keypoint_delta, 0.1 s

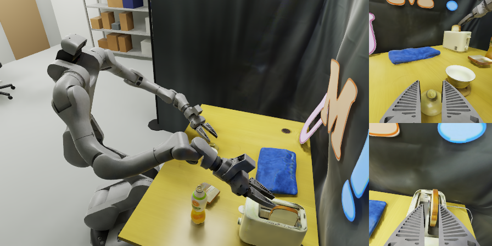R 317 731 564, 82 52 -24, -23 -8 -97, 32. L 165 882 1133, 60 36 -72, -77 -1 -64, 54. Base. Camera 954, 0 56 83, 100 0 0

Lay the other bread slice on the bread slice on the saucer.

R505497495501501504497503495 L500500500496500497503500503
